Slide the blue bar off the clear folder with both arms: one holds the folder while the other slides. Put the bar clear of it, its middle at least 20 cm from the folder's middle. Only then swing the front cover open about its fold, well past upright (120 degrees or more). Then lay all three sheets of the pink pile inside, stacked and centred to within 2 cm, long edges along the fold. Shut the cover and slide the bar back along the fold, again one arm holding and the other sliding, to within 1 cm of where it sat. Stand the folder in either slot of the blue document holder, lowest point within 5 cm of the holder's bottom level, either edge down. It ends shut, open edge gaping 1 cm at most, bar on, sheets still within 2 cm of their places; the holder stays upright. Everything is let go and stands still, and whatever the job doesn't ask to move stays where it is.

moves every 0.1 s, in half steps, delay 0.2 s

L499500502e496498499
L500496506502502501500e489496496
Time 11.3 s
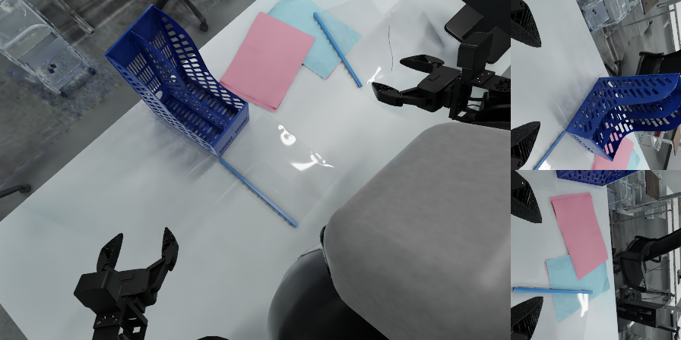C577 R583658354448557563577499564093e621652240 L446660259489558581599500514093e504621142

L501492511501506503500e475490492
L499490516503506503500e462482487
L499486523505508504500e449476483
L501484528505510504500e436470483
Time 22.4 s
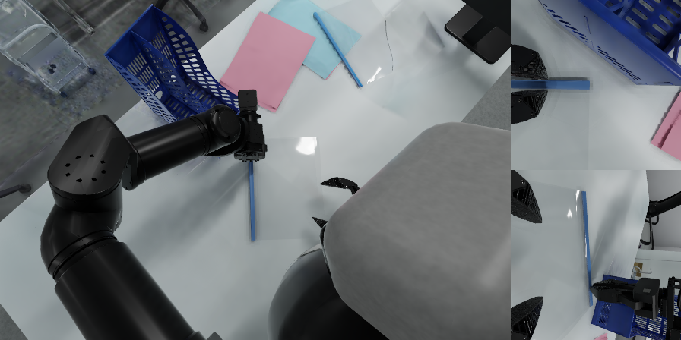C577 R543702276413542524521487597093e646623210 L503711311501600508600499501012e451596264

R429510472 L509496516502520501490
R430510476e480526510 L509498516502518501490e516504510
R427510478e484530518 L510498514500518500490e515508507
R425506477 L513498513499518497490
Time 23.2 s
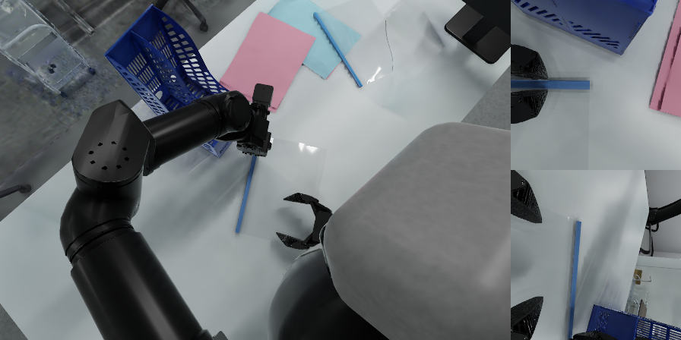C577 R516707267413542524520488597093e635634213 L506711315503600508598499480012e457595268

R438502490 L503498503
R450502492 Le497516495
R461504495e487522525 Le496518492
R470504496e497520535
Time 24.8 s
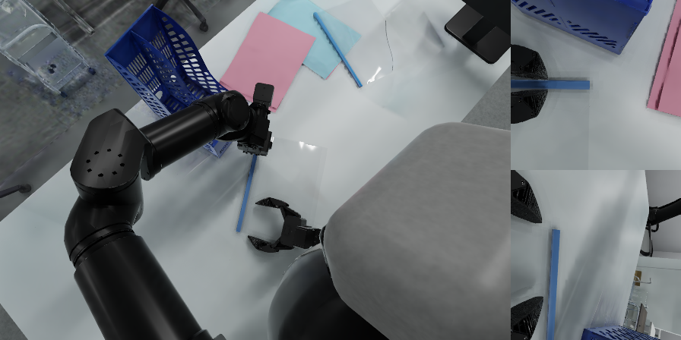C577 R499712265412542524521488597093e630645227 L507711315503600508598499480012e456599267

hold
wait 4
L497500491
L496500482
L494502466
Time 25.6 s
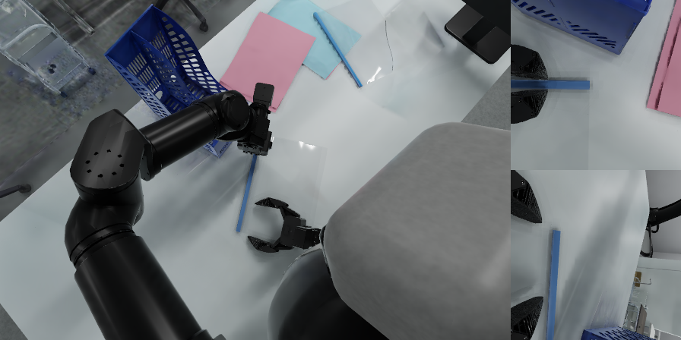C577 R499713265412542523520488597093e630645228 L506711314502600509598499480012e454600265

L494502456
R503500505 L490504435
R502498511 L491506419
R503498516 L491508406494504500490
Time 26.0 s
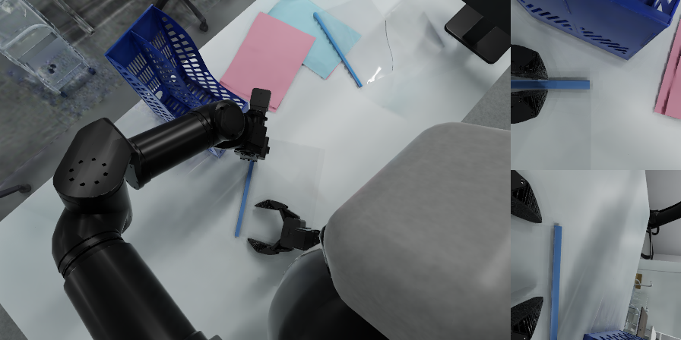C577 R499713262412542522519489598093e630645227 L504710310502599511598500481012e450600261

R502498513 L491506413
R499498504 L491500427
L488500429
L489502427
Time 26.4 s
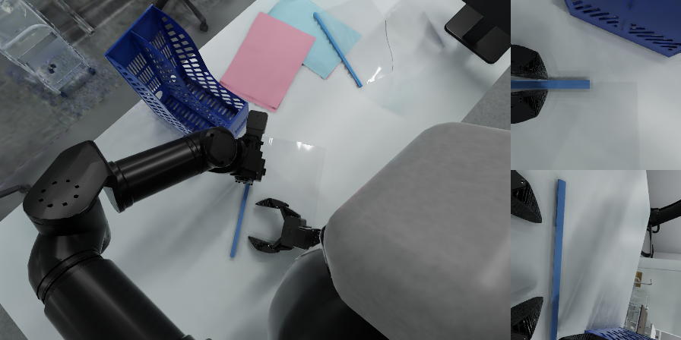C577 R499713265412542524520488597093e631645228 L502711294502600509598500480012e442601254

L489502427
L489500425
L489500427
L489502427
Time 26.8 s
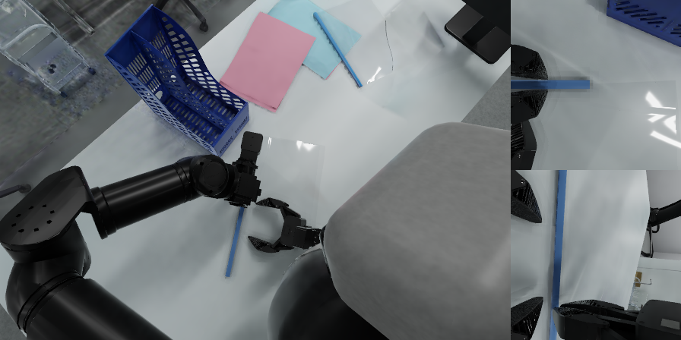C577 R499713265412542524520488597093e630645228 L499711281502600509598500479012e435601244

L489502427
L489500425
L489500427
L491500427
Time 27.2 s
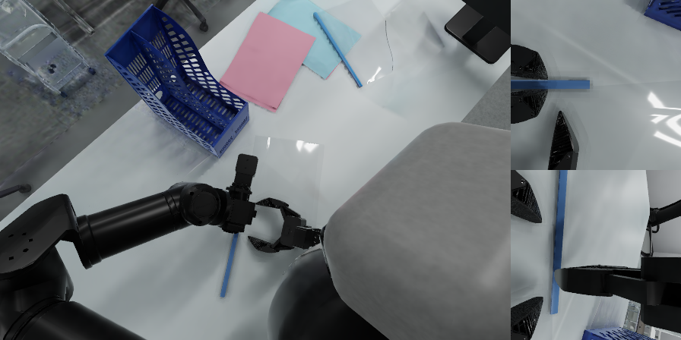C577 R499713265412542524520488597093e630645228 L496711267502600509598500479012e430602234

L489500427
L489500425
L489500425
L491500425
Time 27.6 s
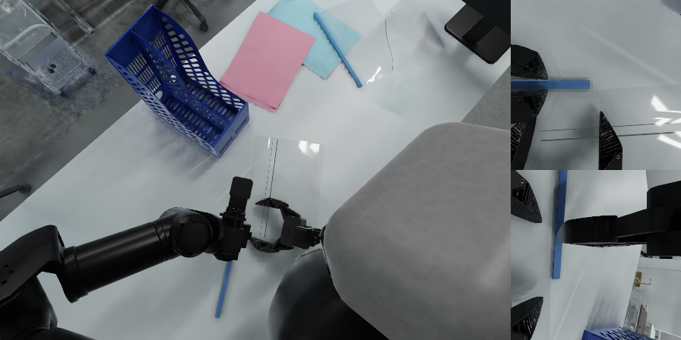C577 R499713265412542524520488597093e630645228 L493711254502600509598500479012e426601223

L491498427
L491498425
L489500425
L490500423
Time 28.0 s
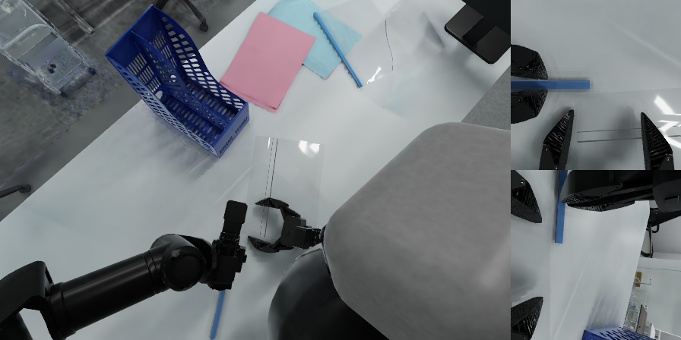C577 R499713265412542524520488597093e630645228 L490711241501600509598501479012e424600210

L489498425
L492498423
L491498425
L493498426
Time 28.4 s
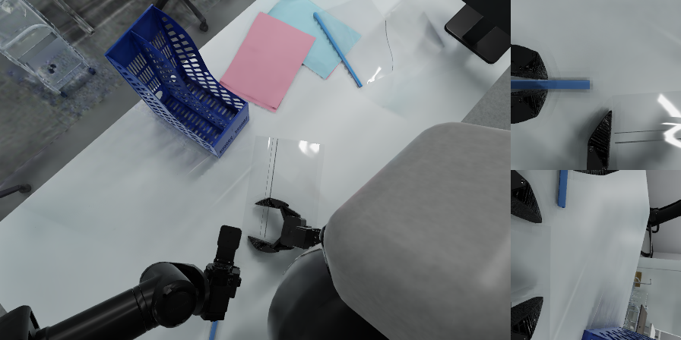C577 R499713265412542524520488597093e630645228 L486711225501600509598501479012e424596194

L493498434
L498500451
L498500461
L499498466
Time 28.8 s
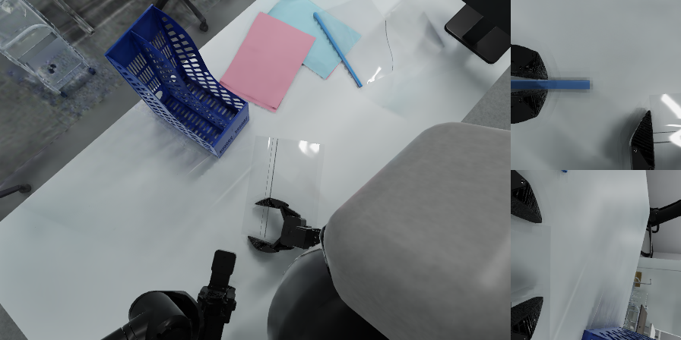C577 R499713265412542524520488597093e630645228 L484711215501600509598500479012e425593183

L499498466
L501498473
L503498478
L503498484
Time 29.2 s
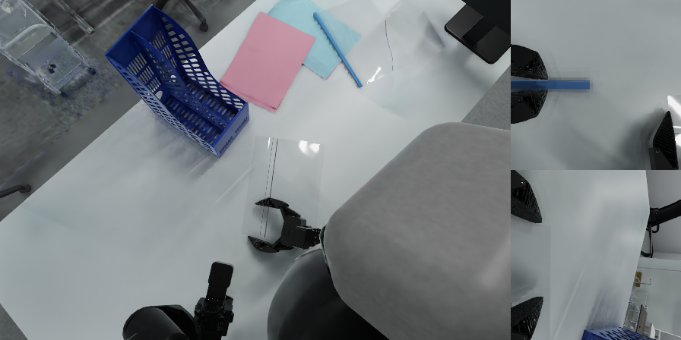C577 R499713265412542524520488597093e630645228 L483711209501600509598500479012e427590176

L503500486
L502500488
L503500486
L503500486
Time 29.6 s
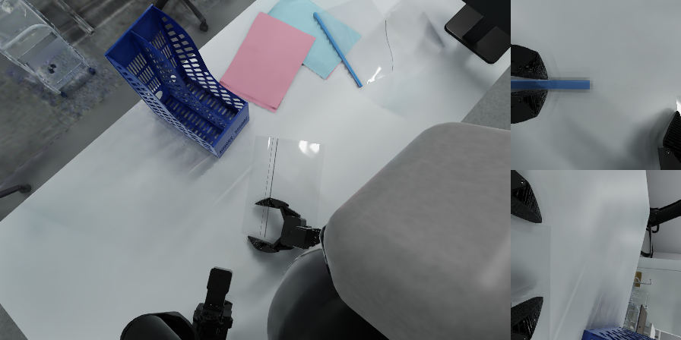C577 R499713265412542524520488597093e630645228 L483711208501600509598500479012e428589173

L503500486
L503500491
L504500493
L504500495
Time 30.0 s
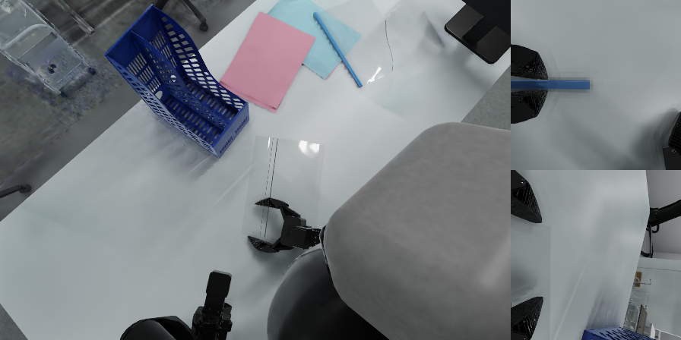C577 R499713265412542524520488597093e630645228 L482711206502600509598500479012e429588171

L504500495
L504500495
L504500495
L504500495
L504500495
R521480511502500501488 L504500495499500497520
R541462522502500501488 L504500495499500497520
R541466522500500500490 L501500498500500500517
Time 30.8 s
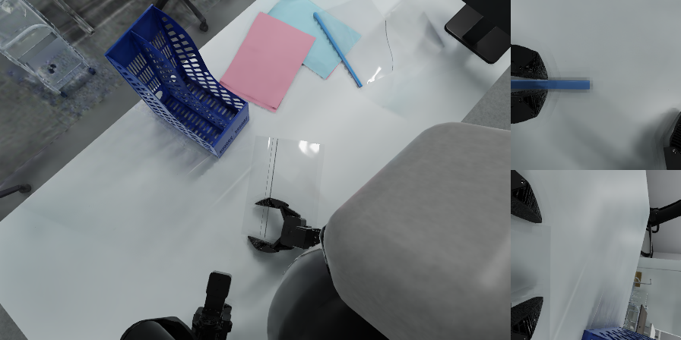C577 R500711265412542524520487597092e632644228 L483711206502600509598500479013e430588170

R544478525500500500478 L499478508509496499507
R555486531500500500482 L502456513518492496500
R564488541501500498486 L502444513520490496500
R544492527501498498494 L500462506513492498500
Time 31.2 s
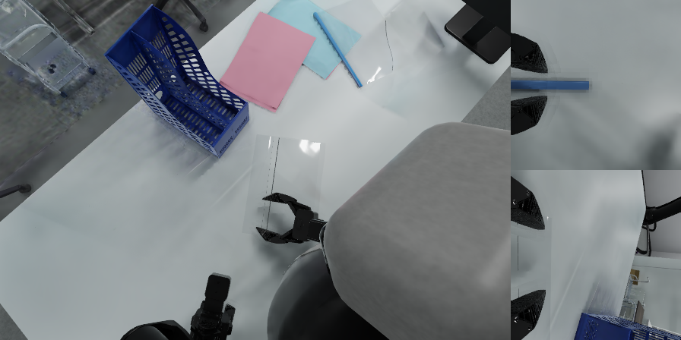C577 R511706272412542524520487597068e641640230 L483706207504599516598499481030e434583163

R544490527500498500481 L502470513513494498500
R553488530500500500482 L503470522518494496500
R566488541501500498485 L506464525523494495500
R542490525500500500494 L502476511513496498500
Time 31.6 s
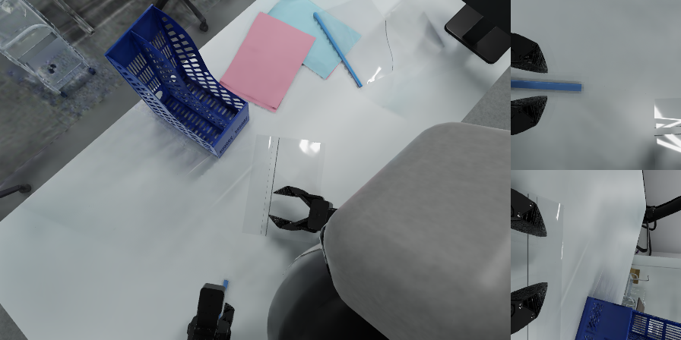C577 R519704277412542524520487597052e647636232 L483701210505596527599499485030e441574154

R544492527498502499485 L508484515516498497510e504478499
R553490530494502500486 L511482535525500496510e498486506
R554490533496502499489 L513488525520500496508
R543492523487508502491 L513486532523500495510
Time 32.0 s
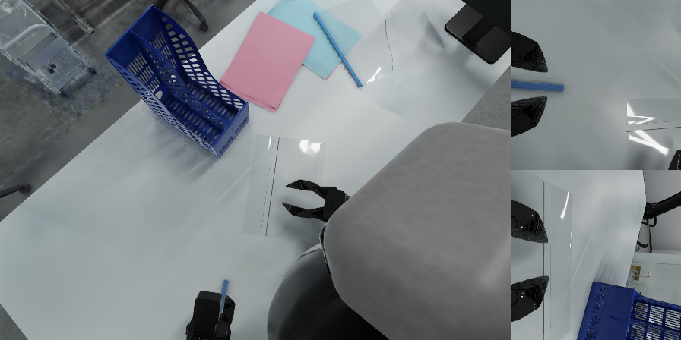C577 R529703283412542524521490597038e653631235 L484696216506591541599500486037e445568151

R537494515476512502494 L514482545532500494508
R533498509470514502495 L516482547535500495512
R525498506467516504500e504484474 L516484546534500494509
R523498501465518503500e501486471 L517484544534502493513
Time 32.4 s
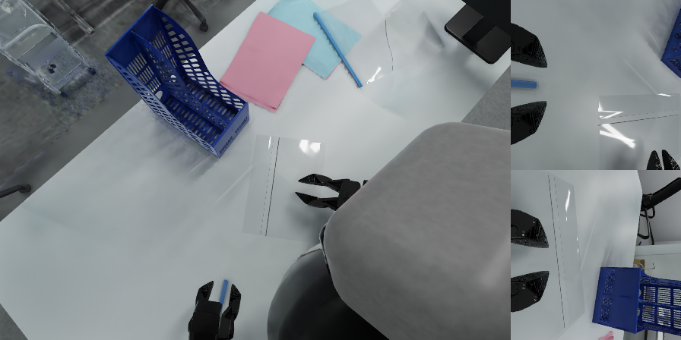C577 R537702288414544524529504596030e657626235 L487692225508580560599500487047e444570152

R521496505465520503500 L515484543536502493510
R521496505465518503500 L515488537535500495514e454574550
R521496505465518503500 L518490535535502495510e434592590
R521496505467518504500 L518494527532504494515
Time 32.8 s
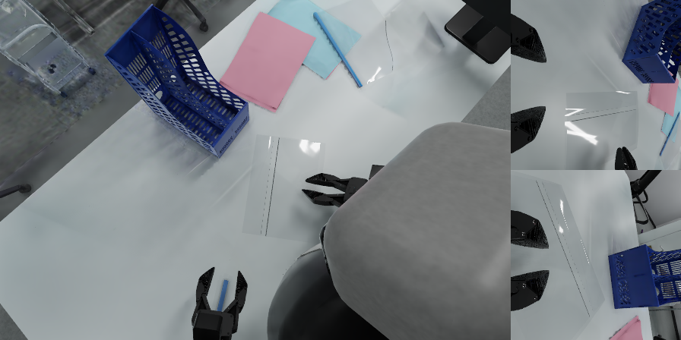C577 R542702288416549524541529587029e658624231 L489687234510561578599500488061e440580155

R514496503480510504500 L516500514520506496511
R514498503480510502500 L510498520524498498507e571536420
R518498502472514503500 L513490532533498496511e589554418
R521496507467518504500 L508492532537496496509
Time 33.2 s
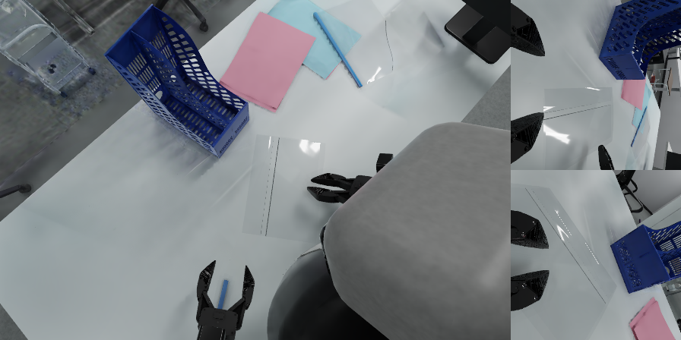C577 R546702289417552522549548573029e659622229 L493686239514542589599499485077e443594155

R523498508465518503495 L508492532537498496515
R521496507465518503495 L509496530537498496511
R522496510467518504495e492502485 L506498521522498497507
R523496508467518504500e491504484 L501504509506498500500
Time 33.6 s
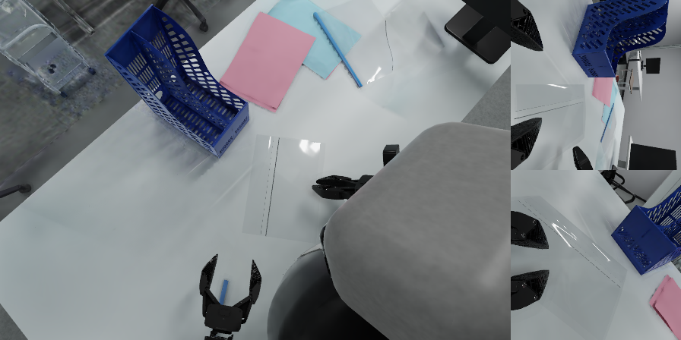C577 R550702289419555518556565551025e658622228 L495684244514519597599499486091e456605146

R524498510467520504500
R524500510468518502500
R525502508466518501500
R524498510467518504500
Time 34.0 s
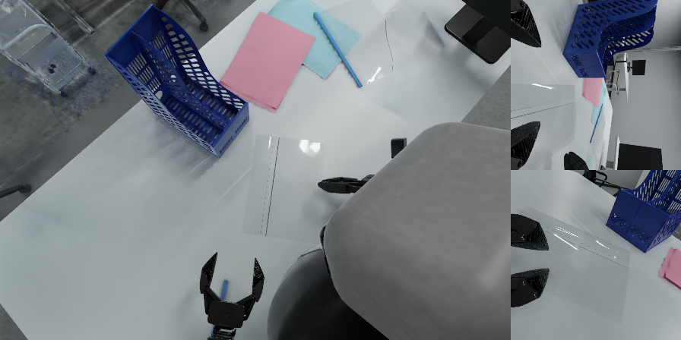C577 R554702290419557515559575529024e657622227 L496684245514518597599499486093e460609145

R524500510467518504500
R527502509466518501500
R516510508478512501500
R506518506491506501500
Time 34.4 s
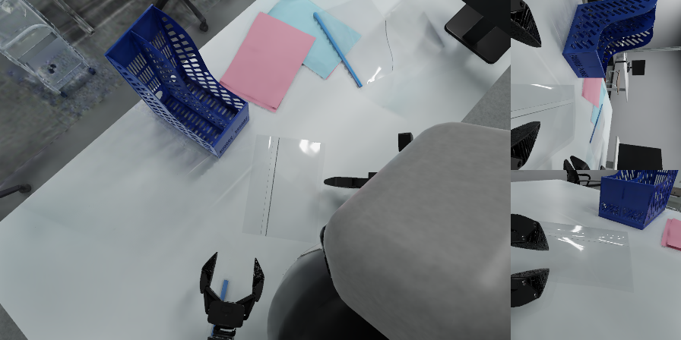C577 R558702291420559511559581501024e657624228 L496684245514517598599499486093e460609145

R499518502494504500500
R496514499496502501500
R496512499496502501500
R499510497
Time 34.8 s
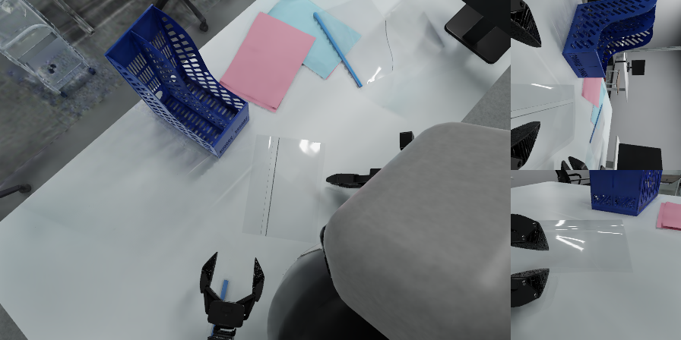C577 R559706292420560511559580495024e656625229 L496684245514517598599499486093e460609145

R499510497496500501500
R498510499496500501500
R498508499
R499504497
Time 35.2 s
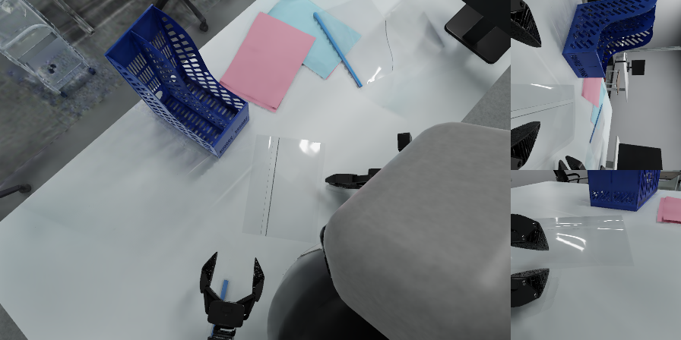C577 R559708292420560510559580492024e656626230 L496684245514517598599499486093e460609145

R499502496
hold
hold
hold
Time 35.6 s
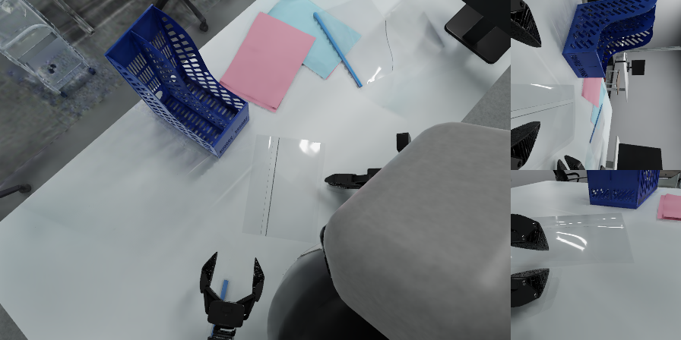C577 R559708292420560510559580492024e655627231 L496684245514517598599499486093e460609145

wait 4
R499502504
R499506508
R499504508
R499506504
R500508500
R500510500
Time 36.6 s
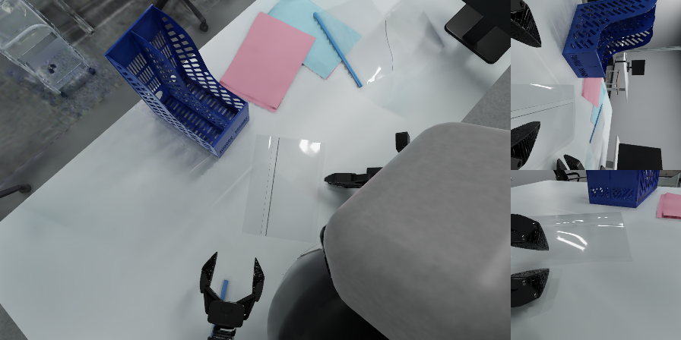C577 R559710293420560510559580492024e655628231 L496684245514517598599499486093e460609145

R499510502
R499510504
R499512504
R499514502
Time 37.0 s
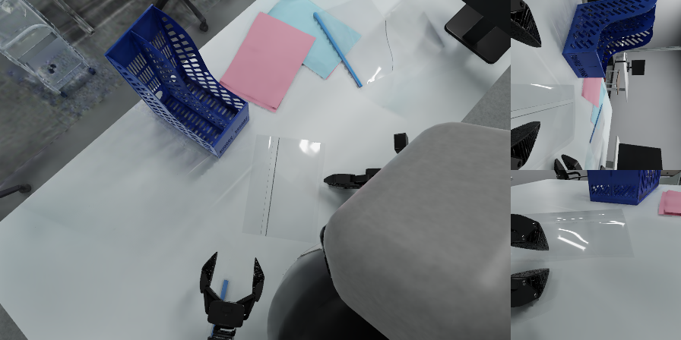C577 R559711293420559509559580492023e655628232 L496684245514517598599499486093e460609145

R500500500500500500500
R500500500
hold
hold
